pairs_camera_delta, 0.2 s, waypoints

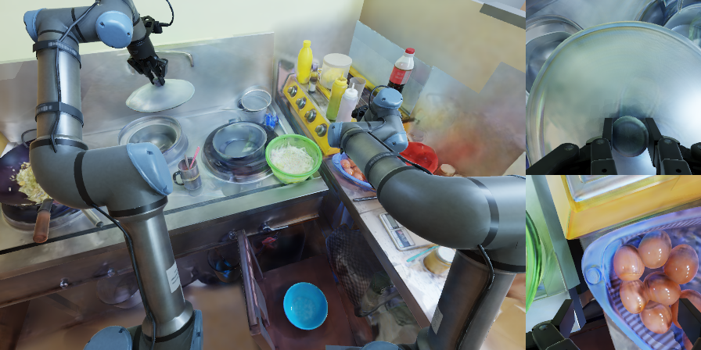R 359 -88 1058, -6 45 89, 100 4 4, 88. L -369 -331 923, 5 47 88, 98 16 -14, 30. Camera 859, 0 -67 -74

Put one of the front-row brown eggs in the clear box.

R: position x=+15 y=+19 z=+64 rotation rx=-1.4 ry=-0.5 rz=+0.3 | L: position x=+0 y=+0 z=+0 rotation rx=+0.3 ry=-0.2 rz=+0.0 grip=-29
